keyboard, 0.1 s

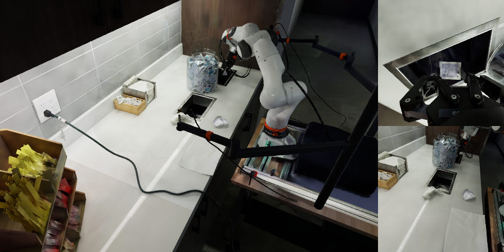R 287 895 1820, -33 94 -3, -66 -26 -71, 55. Camera 928, 1 62 79, 100 -2 0

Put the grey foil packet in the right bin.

> a1 f2 x40
